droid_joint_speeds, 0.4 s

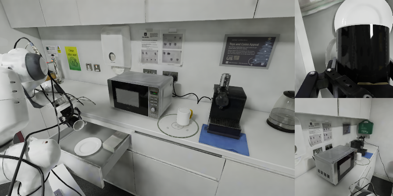R joints 61 24 -1 -112 -24 122 -13, 343 450 -29, 23 -35 -91, -97 -3 -24, 80. Camera 38 -539 580, 67 61 -42, 67 -74 -1

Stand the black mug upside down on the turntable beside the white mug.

[0.00, -0.25, -0.11, -0.25, -0.20, 0.04, 0.49, 0.54]
